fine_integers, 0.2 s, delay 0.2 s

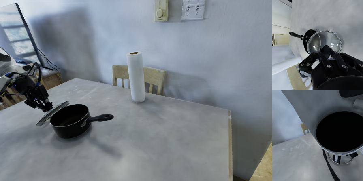R 508 183 102, 9 -63 -77, -35 71 -61, 36. Camera 283 -466 435, 75 47 -47, 50 -86 -8
50827,18274,10167,5628,-28745,10425,3650

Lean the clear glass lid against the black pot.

51226,18215,8924,5605,-28910,10438,5811
